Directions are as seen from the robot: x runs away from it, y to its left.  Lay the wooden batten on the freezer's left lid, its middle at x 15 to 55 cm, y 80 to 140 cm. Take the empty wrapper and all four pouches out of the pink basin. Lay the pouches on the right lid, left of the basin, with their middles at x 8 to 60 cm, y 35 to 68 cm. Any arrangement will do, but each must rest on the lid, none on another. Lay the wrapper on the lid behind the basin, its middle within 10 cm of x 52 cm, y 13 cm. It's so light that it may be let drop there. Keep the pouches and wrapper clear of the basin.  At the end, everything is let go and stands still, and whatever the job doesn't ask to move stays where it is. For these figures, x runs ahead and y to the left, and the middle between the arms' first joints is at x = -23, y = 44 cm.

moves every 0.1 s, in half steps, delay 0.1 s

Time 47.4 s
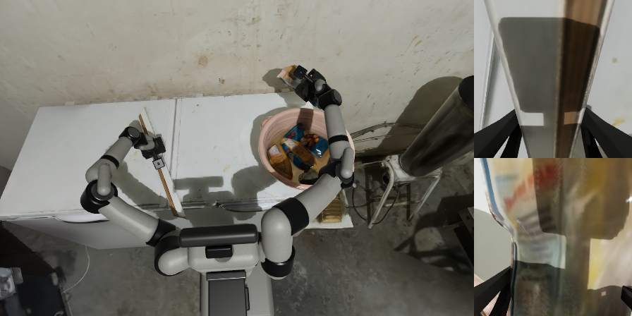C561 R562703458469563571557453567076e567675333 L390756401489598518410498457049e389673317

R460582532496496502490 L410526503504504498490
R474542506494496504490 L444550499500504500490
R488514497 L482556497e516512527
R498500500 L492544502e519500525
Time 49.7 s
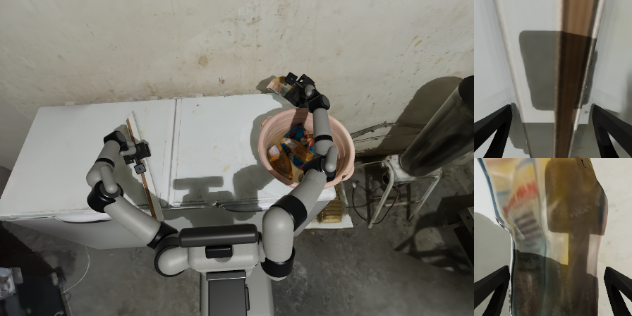C561 R557717463466564569555455570087e559681340 L371764399491598518408499460075e389680320

L500506498
L500504498
hold
hold
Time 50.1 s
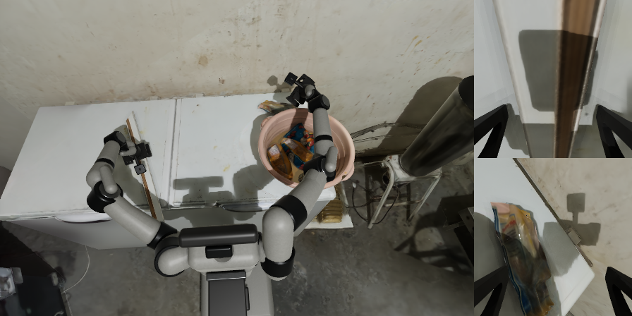C561 R557717463466564569555455570088e560681340 L372764399491598517408499460079e389679319

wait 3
R514492465490504495500 L502464492504496502500
R530484432479508491500 L505426482508494504500
R554478401471512486500 L506388474516490503500
R575478388469516482500 L498372468520488505500
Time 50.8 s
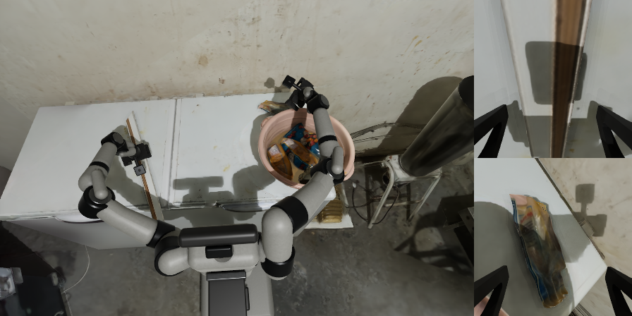C561 R557717455470573562555460574088e565677334 L372757395487597519409496458079e384677312

R567504380467514482500 L497380450520488503500
R559522379467512484500 L492398439516488501500
R536518428480508493500 L500438462512494497500
R538524428480508493500 L502434460512496497500
